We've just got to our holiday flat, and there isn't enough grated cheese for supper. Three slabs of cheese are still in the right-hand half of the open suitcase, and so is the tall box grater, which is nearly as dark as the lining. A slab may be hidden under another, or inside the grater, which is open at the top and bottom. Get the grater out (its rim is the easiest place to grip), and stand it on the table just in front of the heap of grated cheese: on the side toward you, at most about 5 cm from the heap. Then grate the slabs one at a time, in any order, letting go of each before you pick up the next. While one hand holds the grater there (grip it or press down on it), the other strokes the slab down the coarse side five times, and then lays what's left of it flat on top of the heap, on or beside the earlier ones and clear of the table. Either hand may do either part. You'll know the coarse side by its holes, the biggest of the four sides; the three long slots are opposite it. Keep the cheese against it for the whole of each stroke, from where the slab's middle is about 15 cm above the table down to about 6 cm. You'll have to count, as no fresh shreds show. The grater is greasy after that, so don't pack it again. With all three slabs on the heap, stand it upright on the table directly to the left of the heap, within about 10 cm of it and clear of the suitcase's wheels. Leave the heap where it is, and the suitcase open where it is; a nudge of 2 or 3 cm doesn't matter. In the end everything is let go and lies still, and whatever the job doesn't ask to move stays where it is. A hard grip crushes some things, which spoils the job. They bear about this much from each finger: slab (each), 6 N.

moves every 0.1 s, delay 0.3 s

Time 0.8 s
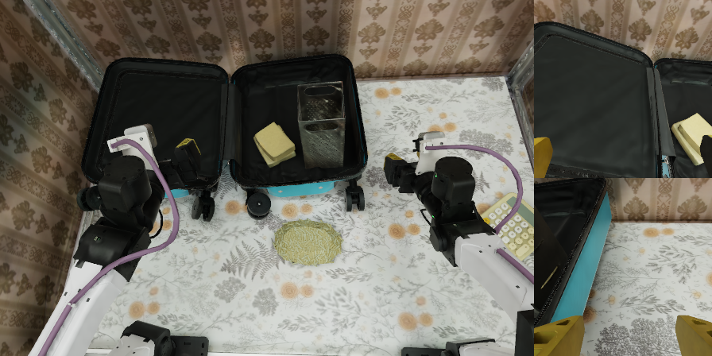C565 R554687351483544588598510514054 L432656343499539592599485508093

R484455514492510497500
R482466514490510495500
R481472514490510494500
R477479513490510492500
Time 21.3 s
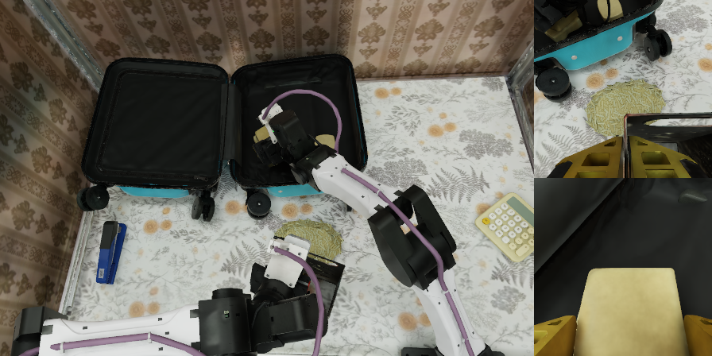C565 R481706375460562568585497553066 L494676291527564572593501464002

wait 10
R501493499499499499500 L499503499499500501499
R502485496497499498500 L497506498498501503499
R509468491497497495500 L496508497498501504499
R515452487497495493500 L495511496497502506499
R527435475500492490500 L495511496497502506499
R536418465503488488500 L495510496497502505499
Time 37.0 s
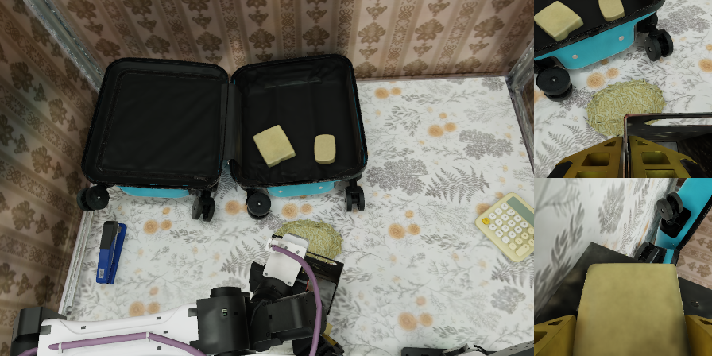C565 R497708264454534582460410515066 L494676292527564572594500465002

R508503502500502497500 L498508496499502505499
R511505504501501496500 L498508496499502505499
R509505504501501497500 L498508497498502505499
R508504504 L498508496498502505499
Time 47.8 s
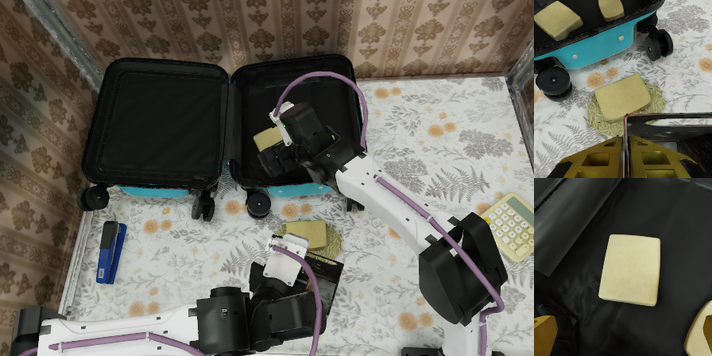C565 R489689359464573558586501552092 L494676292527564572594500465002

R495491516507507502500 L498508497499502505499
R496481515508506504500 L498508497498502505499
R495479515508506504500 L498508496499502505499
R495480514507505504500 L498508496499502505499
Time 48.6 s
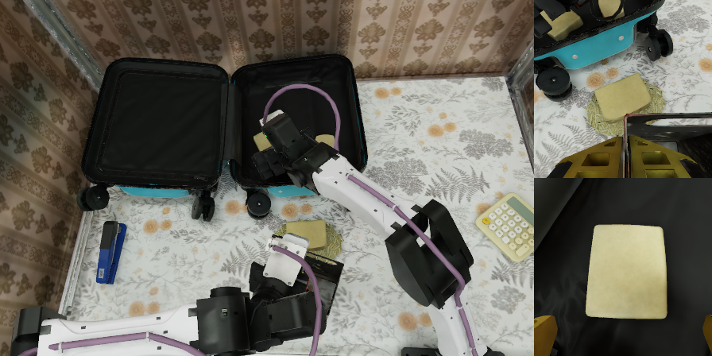C565 R486699362474575561590495544092 L494676292527564572594500465002

L498508496499502505499
R501502500 L498508496499502505499
R501503499 L498508497499502505499
R500503499 L498508497499502505499
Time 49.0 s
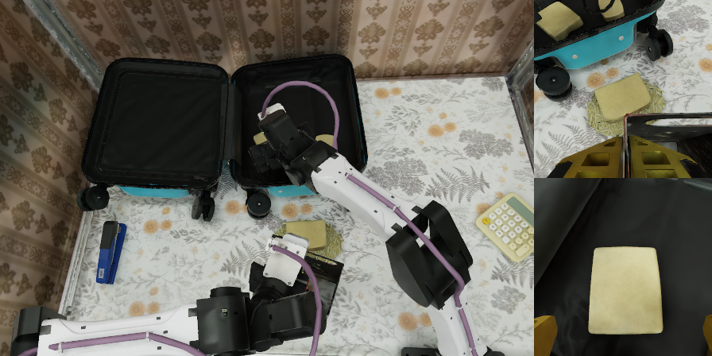C565 R485695365474571565591495541092 L494676292527564572594500465002

R500503499 L498508496498502505499
R501503499 L498508496499502505499
R501503499 L498508496499502505499
R500503499 L498508497499502505499
R500502499 L498508497498502505499
R497512506499499500500 L498508496499502505499
R493521513498498500500 L498508496499502505499
R490528519498498500500 L498508497499502505499
R488528522498497501500 L498508497498502505499
R490520521500497502500 L498508496499502505499
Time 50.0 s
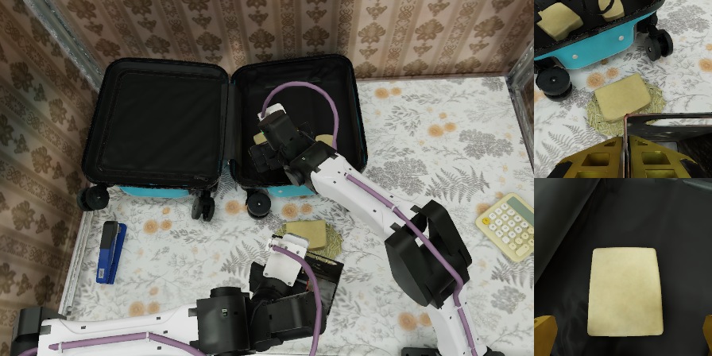C565 R485697365475572565591495541092 L494676292527564572594500465002

R492513521501498503500 L498508496499502505499
R496507517502498503500 L498508497499502505499
R497504515501498502500 L498508497499502505499
R498499511501498502500 L498508496499502505499
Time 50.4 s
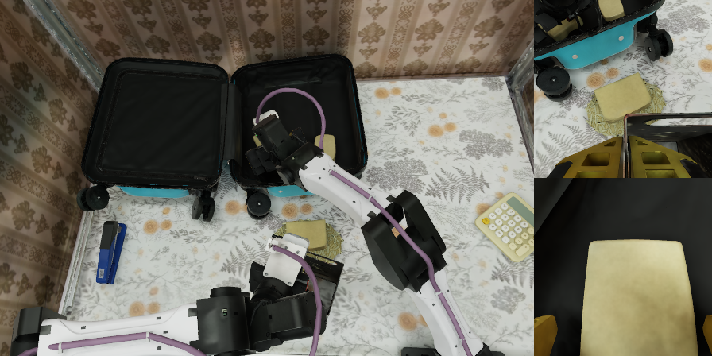C565 R481710370476575562591495542092 L494676292527564572594500465002

R498496509 L498508497499502505499
R500495506501498502488 L498508497498502505499
R500494506501498502488 L498508496499502505499
R501495506501498502493 L498508496499502505499
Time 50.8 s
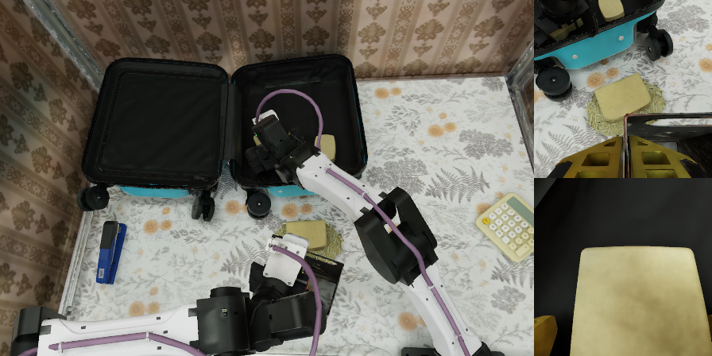C565 R480713372476574562591495541092 L494676292527564572594500465002

R500495505 L498508497499502505499
R500495504 L498508497499502505499
R500496504 L498508496499502505499
R500496502 L498508497499502505499
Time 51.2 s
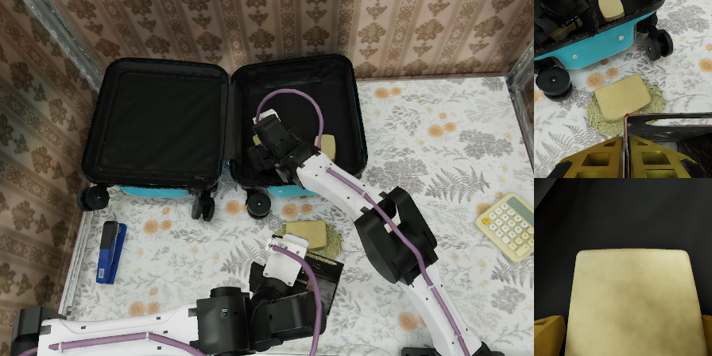C565 R480713373475574563591496541081 L494676292527564572594500465002

R499497501 L498508497499502505499
L498508496499502505499
L498508496499502505499
L498508497499502505499
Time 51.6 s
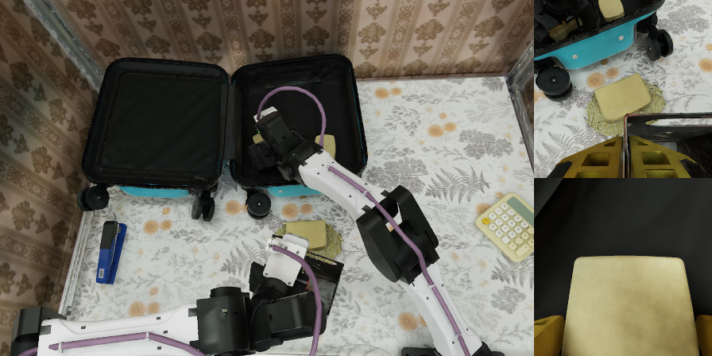C565 R480712374473573563590496542081 L494676292527564572594500465002

L498508497499502505499
L498508497499502505499
L498508496499502505499
L498508496499502505499
L498508497499502505499
L498508497499502505499
L498508496499502505499
L498508496499502505499
R499499501 L498508497499502505499
R499499503499501500500 L498508497499502505499
R499500503499501500493 L498508497499502505499
R501503501499501499493 L498508496499502505499
R504511497497501497500 L498508496498502505499
R504514495496501497500 L498508497499502505499
R505514496496501497500 L498508496499502505499
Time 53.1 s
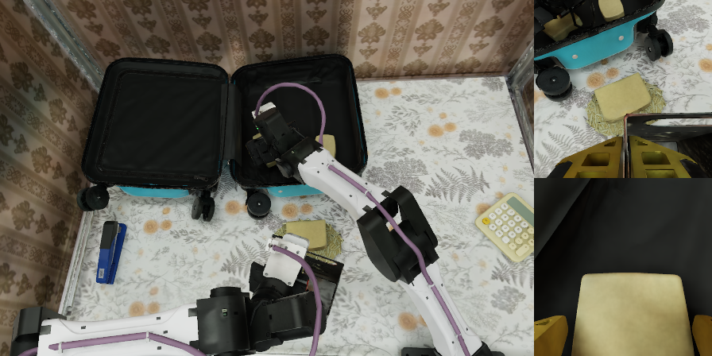C565 R479709376472571565590497543076 L494676292527564572594500465002

R504513495496501497500 L498508496499502505499
R504512496497501497500 L498508497499502505499
R504510496497501498500 L498508497499502505499
R504510496497501498500 L498508497498502505499
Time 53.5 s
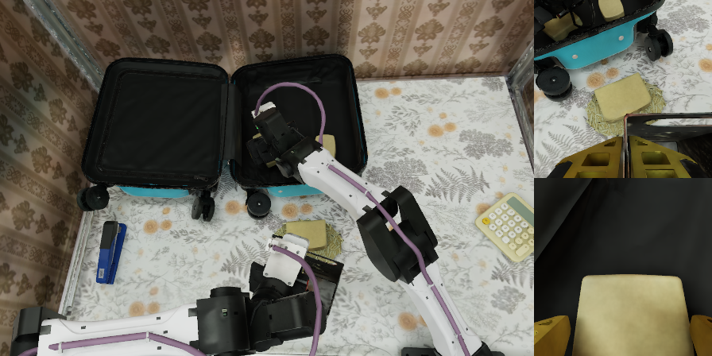C565 R479709376472571565590497543074 L494676292527564572594500465002

R504509496497500498500 L498508496499502505499
R504509496497500498500 L498508496499502505499
R504509496497500498500 L498508497499502505499
R504509496497500498500 L498508496499502505499
R504509496497500498500 L498508496499502505499
R503508497497500498500 L498508497499502505499
R503507497 L498508497499502505499
R503507497 L498508496499502505499
R503507497 L498508497499502505499
R503507497 L498508497499502505499
R503507497 L498508496499502505499
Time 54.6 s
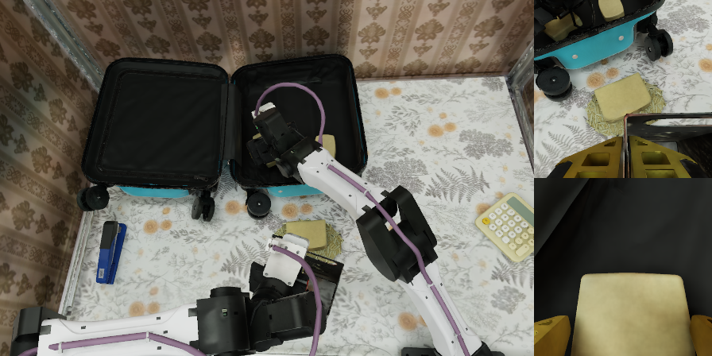C565 R479710376472571564590497543074 L494676292527564572594500465002

R503506497 L498508496499502505499
R502506497 L498508497499502505499
R502506498 L498508497499502505499
R502506498 L498508496499502505499
R502506498 L498508496499502505499
R502506498 L498508497499502505499
R502505498 L498508497499502505499
R502505498 L498508497499502505499
R502505498 L498508496499502505499
R502505498 L498508497499502505499
R502505498 L498508497499502505499
R502505498 L498508496499502505499
R502505498 L498508496499502505499
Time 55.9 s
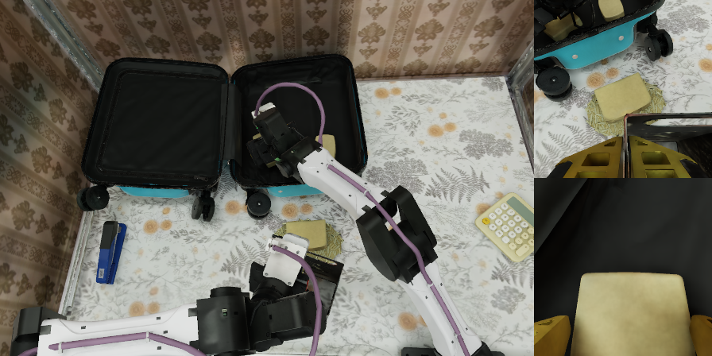C565 R479710376472572564590497543074 L494676292527564572594500465002

R502505498 L498508497499502505499
R502504499 L498508497499502505499
R501504499 L498508496499502505499
R501504499 L498508496499502505499
R500502499 L498508497499502505499
R500502499 L498508497499502505499
L498508496499502505499
L498508496499502505499
L498508496499502505499
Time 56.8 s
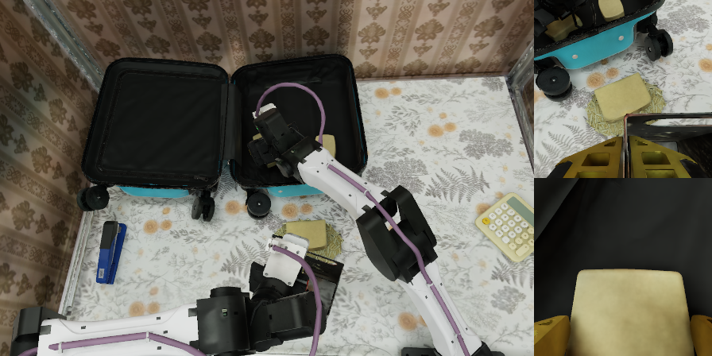C565 R480711375473572564591497542074 L494676292527564572594500465002

R500501499501500499506 L498508497499502505499
R500501500501500499506 L498508497499502505499
R499498501 L498508497499502505499
R494482509506500504500 L498508496499502505499
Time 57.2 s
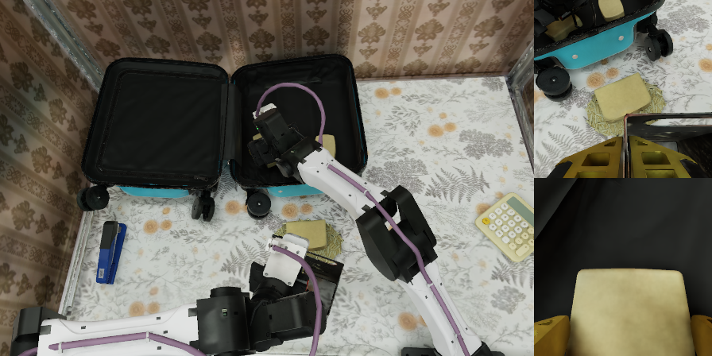C565 R480711375473573563591497542075 L494676292527564572594500465002

R493483509506500505500 L498508496499502505499
R493483509506500505500 L498508497499502505499
R493483509506500505500 L498508497499502505499
R493483509506500505500 L498508497499502505499
R493483509506500505500 L498508496499502505499
R493483509506500505500 L498508496499502505499
R493483509506500505500 L498508497499502505499
R493483509506500505500 L498508497499502505499
R493483509506500505500 L498508497499502505499
R493483509506500505500 L498508497499502505499
R493483509506500505500 L498508496499502505499
R493483509506500505500 L498508497499502505499
R493483509506500505500 L498508497499502505499
R493483509506500505500 L498508496499502505499
R493483509506500505500 L498508497499502505499
R493484508506500505500 L498508497499502505499
R494484508506500505500 L498508497499502505499
R494485508506500505500 L498508497499502505499
R494485508506500505500 L498508496499502505499
R494485508506500505500 L498508497499502505499
R494485508506500505500 L498508497499502505499
R494485508506500505500 L498508497499502505499
R494485508506500505500 L498508496499502505499
R494485508506500505500 L498508496499502505499
R494485508506500505500 L498508497499502505499
R494485508506500505500 L498508497499502505499
R494485507506500505500 L498508497499502505499
R494485507506500505500 L498508497499502505499
R494485507506500505500 L498508496499502505499
R494485508506500505500 L498508496499502505499
R494475508505500505513 L498508497499502505499
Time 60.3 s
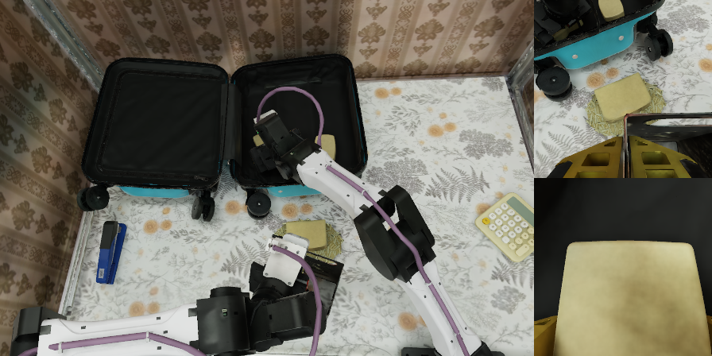C565 R481716373476577560590495543079 L494676292527564572594500465002

R494465508505500505513 L498508497499502505499
R494457509506501505508 L498508497499502505499
R496449510506502505500 L498508497499502505499
R494446513508502506500 L498508496499502505499
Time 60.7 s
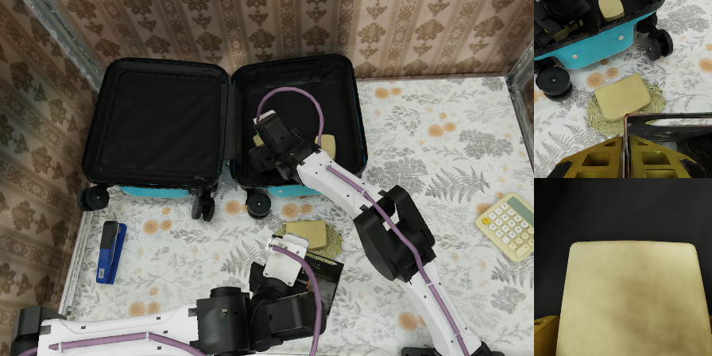C565 R481716372475577559590495544088 L494676292527564572594500465002

R491442515510501507500 L498508496499502505499
R488443518512501509500 L498508497499502505499
R486444520514501510500 L498508497499502505499
R484444522515501511500 L498508496499502505499
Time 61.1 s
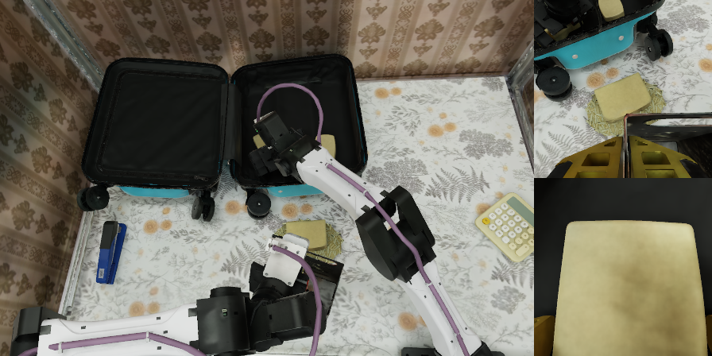C565 R483715370479582554590494544092 L494676292527564572594500465002

R484444523516501511500 L498508497499502505499
R484444523516501511500 L498508497499502505499
R483444523516501511500 L498508497499502505499
R484445523516501511500 L498508496499502505499
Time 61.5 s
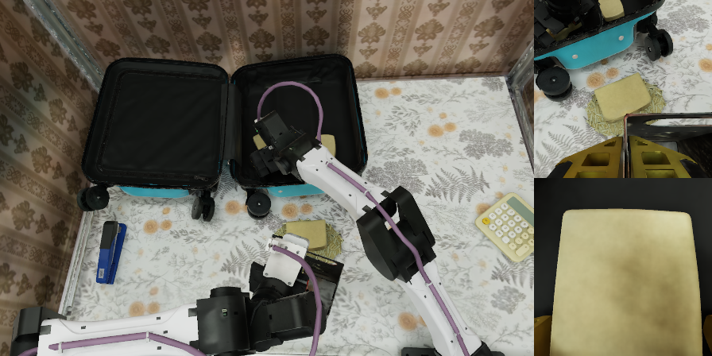C565 R484715369481583552590493544092 L494676292527564572594500465002

R486450521514501510500 L498508496499502505499
R488458517512501509500 L498508497499502505499
R490463514511501508500 L498508497499502505499
R492468512510501507500 L498508497499502505499
R493475509508500506500 L498508497499502505499
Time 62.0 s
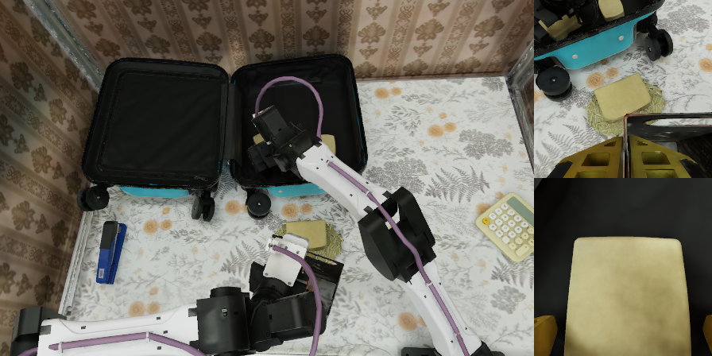C565 R482711371479581555590494543092 L494676292527564572594500465002

R495486506505500504500 L498508497499502505499
R498499502 L498508497499502505499
R500508499 L498508496499502505499
R501511498 L498508496499502505499
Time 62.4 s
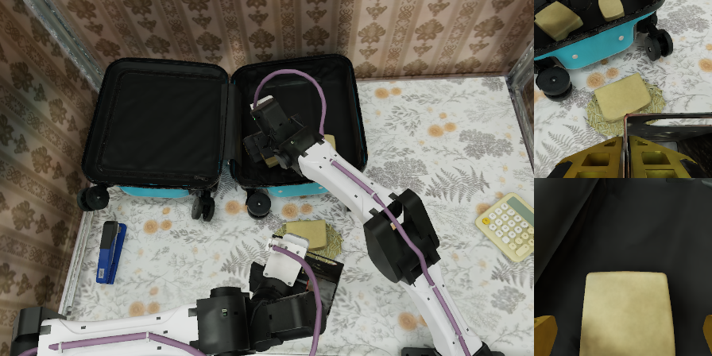C565 R480701374474574562591496542092 L494676292527564572594500465002

R501511497497500498500 L498508497499502505499
R502511497497500498500 L498508497499502505499
R502510497 L498508497499502505499
R501511497 L498508497499502505499
